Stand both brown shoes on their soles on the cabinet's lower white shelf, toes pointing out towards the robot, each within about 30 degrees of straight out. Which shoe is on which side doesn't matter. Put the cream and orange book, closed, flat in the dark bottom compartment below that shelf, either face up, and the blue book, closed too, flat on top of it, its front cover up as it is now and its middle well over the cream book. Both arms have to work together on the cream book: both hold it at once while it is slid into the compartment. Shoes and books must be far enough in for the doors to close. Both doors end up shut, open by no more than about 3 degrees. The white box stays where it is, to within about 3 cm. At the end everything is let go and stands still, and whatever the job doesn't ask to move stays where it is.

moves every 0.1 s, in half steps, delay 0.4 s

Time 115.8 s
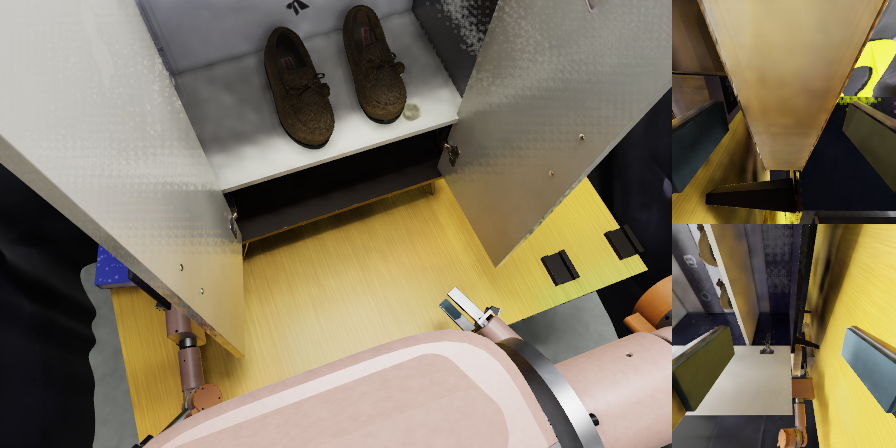C566 R560735316434500575500600500076e664677238 L418751342477500597500400500078e398710208

L500500500500500500460
L500500500500500500460
L500500500500500500460
hold
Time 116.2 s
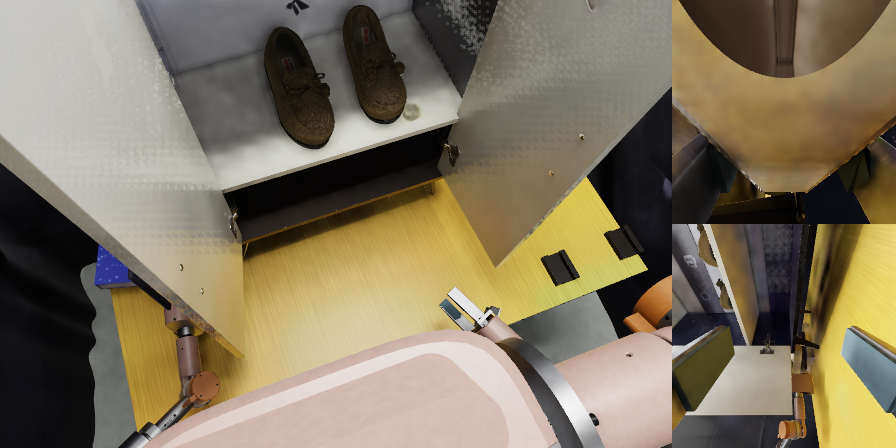C566 R560735316434500575500600500076e664677238 L417751345477500597500400500043e398710211

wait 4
L502484494
L501468490
L503464467500504500490
L505468449502506501490
L505476425501508503490
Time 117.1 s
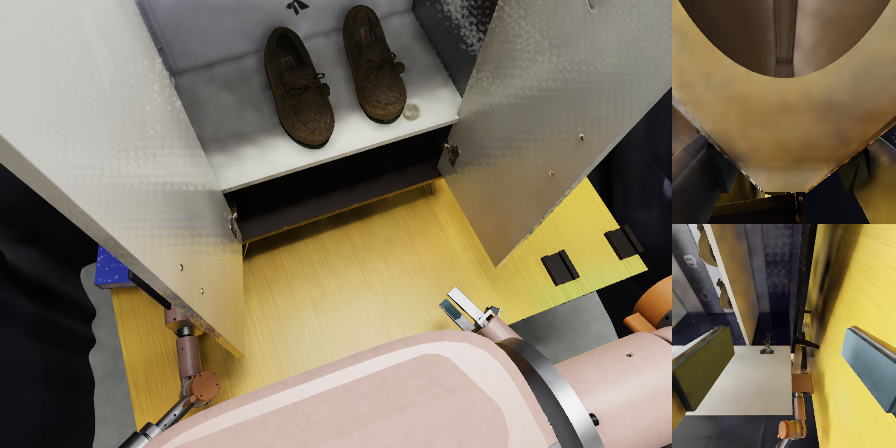C566 R560735316434500575500600500076e664677238 L417751345477501597500400501043e398710210

L503486412501512503490e463482417
L501488405501514504490e458476413
L499490404501514504490
L501488405502512505490
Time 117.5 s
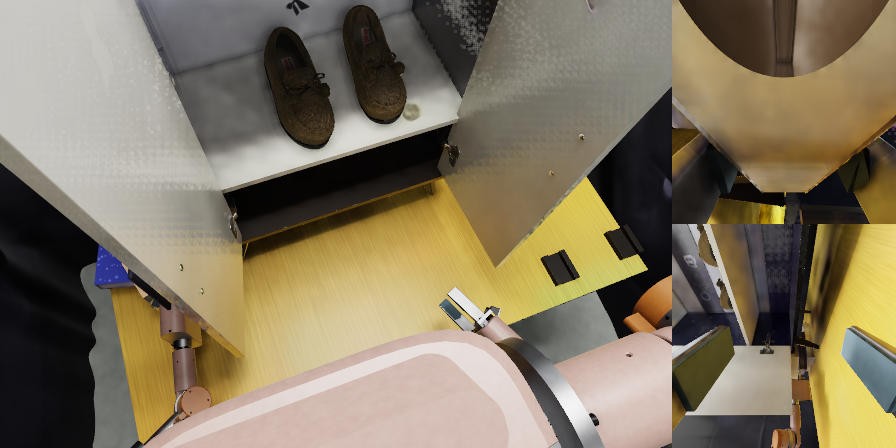C566 R560735316434500575500600500076e664677238 L419747335481502598497400502043e392708199

L506490405502510505490
L512494405501508504490e487472428
L520494407501506503490e502474427
L525496409
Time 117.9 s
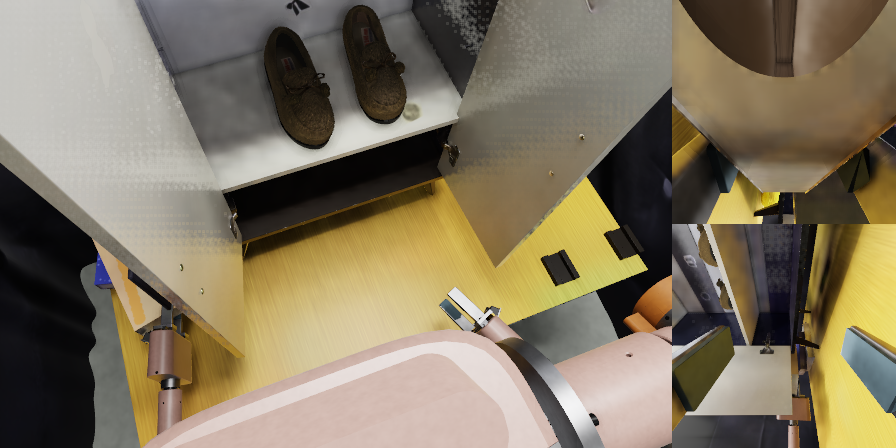C566 R560735316434500575500600500076e664677238 L419746315490502600498400502043e385703184

L531498411
L539504412501508503490
L546512412501516503490
L556526418501532504490e483476471
